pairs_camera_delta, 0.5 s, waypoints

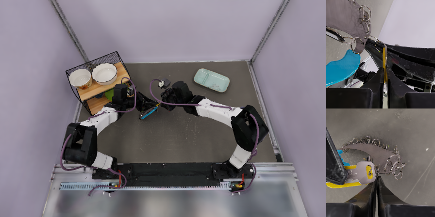R -4 -23 963, -69 -10 72, 62 -60 51, 2. L -41 -28 924, 83 -16 53, 22 -78 -58, 4. Camera 960, -3 -49 -87

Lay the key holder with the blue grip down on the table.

R: position x=+3 y=-3 z=-4 rotation rx=+0.6 ry=+0.4 rz=+0.3 grip=-2 | L: position x=+1 y=+1 z=+0 rotation rx=-0.2 ry=+0.2 rz=+0.6 grip=-4
